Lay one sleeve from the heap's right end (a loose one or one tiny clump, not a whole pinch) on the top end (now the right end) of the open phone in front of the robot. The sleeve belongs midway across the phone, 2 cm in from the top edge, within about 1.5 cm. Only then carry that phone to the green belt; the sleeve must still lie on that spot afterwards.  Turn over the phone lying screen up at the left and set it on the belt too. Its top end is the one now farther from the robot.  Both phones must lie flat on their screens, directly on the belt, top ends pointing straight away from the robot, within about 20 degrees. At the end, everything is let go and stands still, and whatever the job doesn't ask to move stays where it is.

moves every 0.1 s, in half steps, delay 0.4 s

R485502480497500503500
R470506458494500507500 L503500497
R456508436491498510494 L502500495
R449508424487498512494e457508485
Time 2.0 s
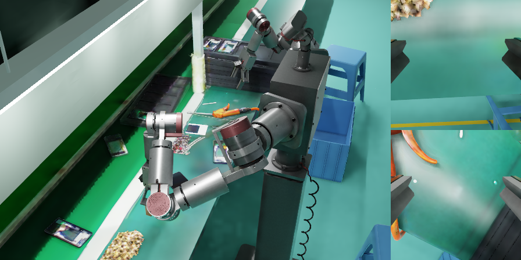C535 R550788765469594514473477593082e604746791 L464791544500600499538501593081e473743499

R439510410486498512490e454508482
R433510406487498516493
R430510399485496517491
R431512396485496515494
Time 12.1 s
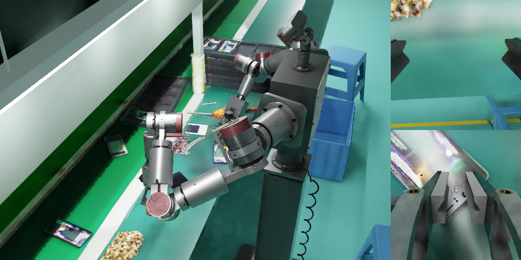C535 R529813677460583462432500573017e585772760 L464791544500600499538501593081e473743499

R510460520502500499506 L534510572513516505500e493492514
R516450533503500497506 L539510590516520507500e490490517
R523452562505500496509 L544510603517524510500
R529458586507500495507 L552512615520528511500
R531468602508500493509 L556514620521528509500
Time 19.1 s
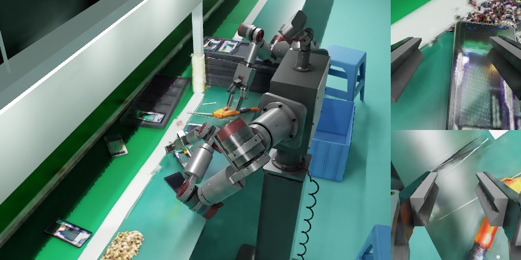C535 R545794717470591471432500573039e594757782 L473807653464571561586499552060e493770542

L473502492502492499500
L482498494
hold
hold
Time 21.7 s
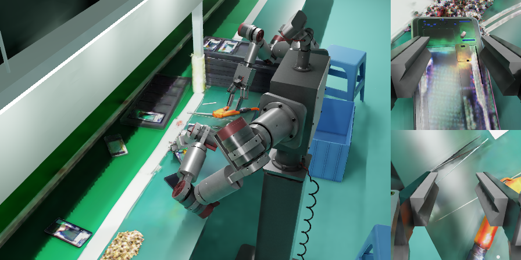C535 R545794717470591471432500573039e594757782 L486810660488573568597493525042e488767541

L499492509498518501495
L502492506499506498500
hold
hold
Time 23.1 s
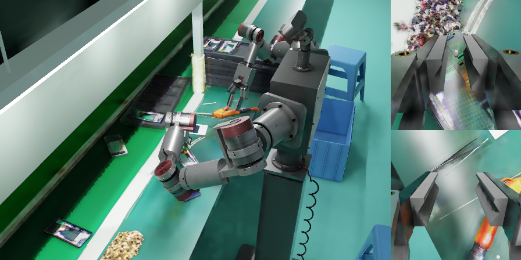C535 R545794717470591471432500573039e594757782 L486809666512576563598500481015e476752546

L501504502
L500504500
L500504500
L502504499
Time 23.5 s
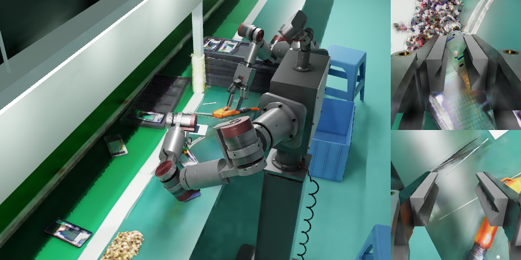C535 R545794717470591471432500573039e594757782 L487809666512576564598501481015e476752546

L502504499
L501502502
L501502502
L501502502
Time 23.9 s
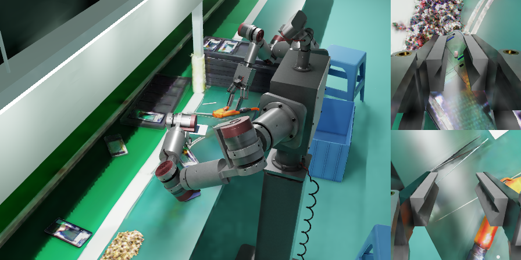C535 R545794717470591471432500573039e594757782 L487810666512576564598501481015e477752546

L500504500
hold
L500502500
L501504502
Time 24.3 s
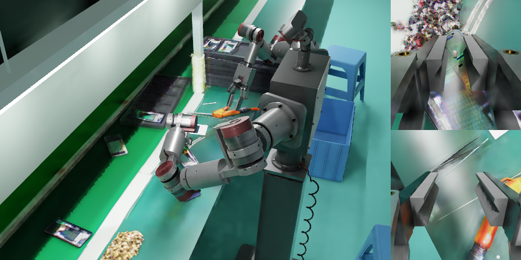C535 R545794717470591471432500573039e594757782 L487810667512576564598500481015e477752547

L499504503
hold
L501502502
L500500500
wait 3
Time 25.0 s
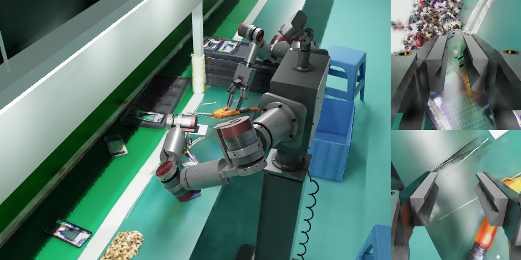C535 R545794717470591471432500573039e594757782 L487811667512576564598501481015e477753547

L501500502500500500490
L500500500500500500490
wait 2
L501498502
hold
L500494500
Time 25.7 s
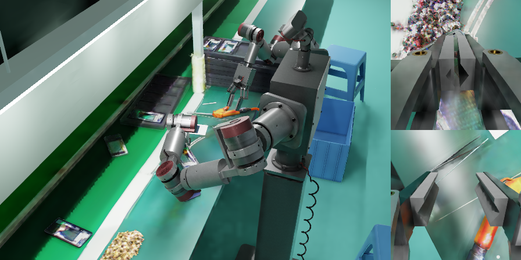C535 R545794717470591471432500573039e594757782 L487811667512576564598500481003e477753547

L500488500
L487488501
L477488503
L477498501
L481508501
L490510502
L498506501
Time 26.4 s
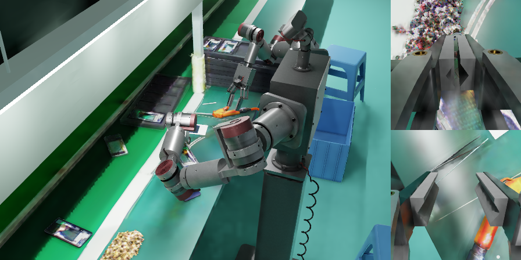C535 R545794717470591471432500573039e594757782 L486809667512576564598501481003e477752547

hold
hold
hold
hold
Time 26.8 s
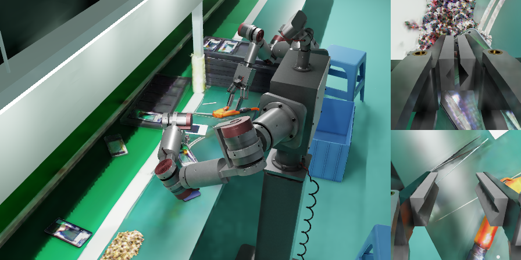C535 R545794717470591471432500573039e594757782 L482810667512576564598501481003e476751547

L500500500500500500513
L500500500500500500513
L500500500500500500509
hold
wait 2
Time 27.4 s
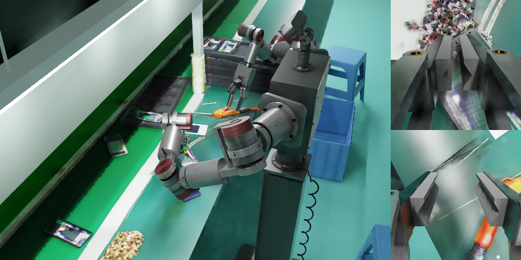C535 R545794717470591471432500573039e594757782 L482810667512576564598501481010e476751547

hold
L500498500
L500496500
L498490496502494499518
L500482494501486497518
L501490487503476497533
L501496482505466496525
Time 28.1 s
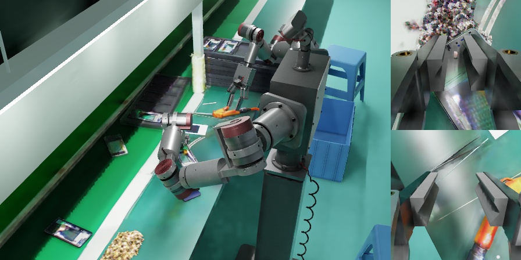C535 R545794717470591471432500573039e594757782 L482810667512576564598501481015e476751547

L502504478506462493532
L502506478506460493520
L505510474504460494519
L504510477504460494510
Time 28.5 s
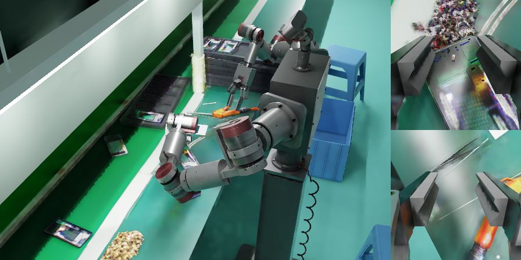C535 R545794717470591471432500573039e594757782 L483807666504574567600498496046e478754544

L504508479506462493508
L507508480505464496500
L508510484502472495500
L508506488503480497500
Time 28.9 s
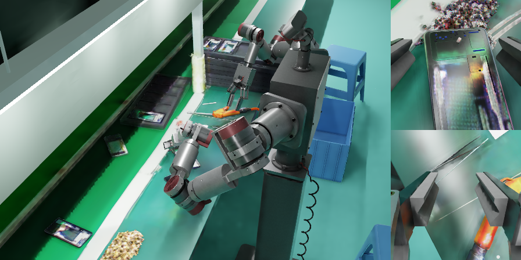C535 R545794717470591471432500573039e594757782 L481808661487572568596492528076e485764540

L504502494501490497500
hold
hold
hold
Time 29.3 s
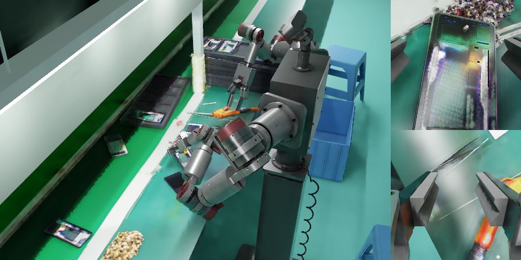C535 R545794717470591471432500573039e594757782 L482810657473571565586487550081e494771541

hold
L500508500503500501500
L500516500
L502516499
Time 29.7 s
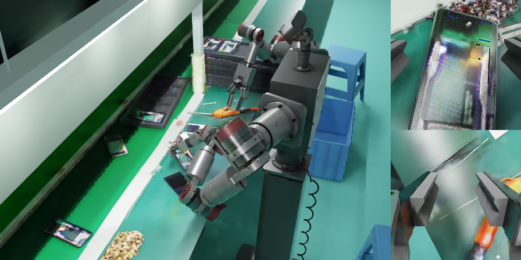C535 R545794717470591471432500573039e594757782 L483810656472571565584486552081e496772541

L500514500
L500514500
L502512499
L504510500
L508506503
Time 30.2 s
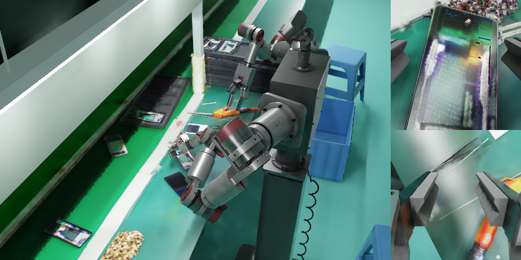C535 R545794717470591471432500573039e594757782 L483812657472570566585486551081e497773539

L510502504
L512500504500502500500
L512502504
L512504502496506506500
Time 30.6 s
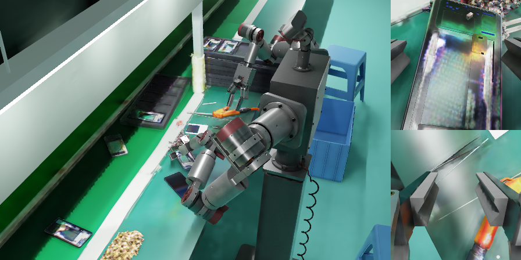C535 R545794717470591471432500573039e594757782 L483814657472570566584486552081e497774539

L512504502494512511500
L509504501496514512500
L506506498496512512500
L505508496496510510500
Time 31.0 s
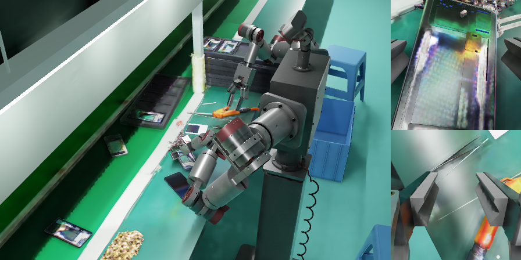C535 R545794717470591471432500573039e594757782 L485815657472570566585487550081e498774540

L504506498495510509500
L501502497498506505500
hold
hold
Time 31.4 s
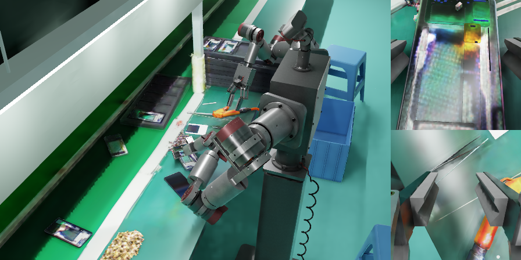C535 R545794717470591471432500573039e594757782 L488816657472570566590496542081e497774540

hold
hold
L500500500500500500478
L500502500500500500478
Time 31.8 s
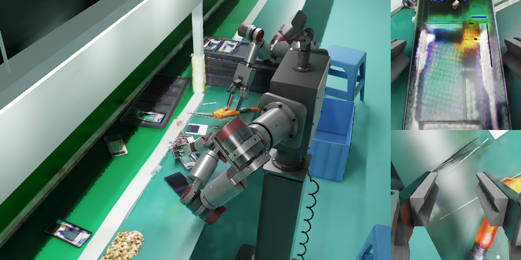C535 R545794717470591471432500573039e594757782 L488816657472570566592500539081e496773539

L500502500500500500481
L500500500500500500481
L500500500500500500481
hold
L495484498
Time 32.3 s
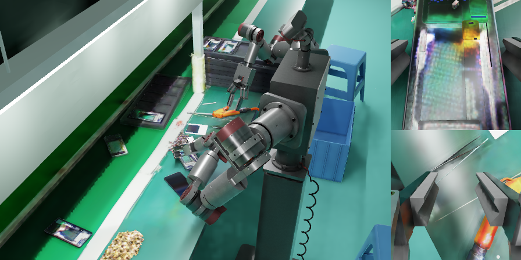C535 R545794717470591471432500573039e594757782 L488816657472570566592500539079e496773540

L490470497500498500490
L472460494500492500490
L455454490500488500490
L429464484500480500490
L405474479499474498490
L390488474499470498490
L380494471500466500490
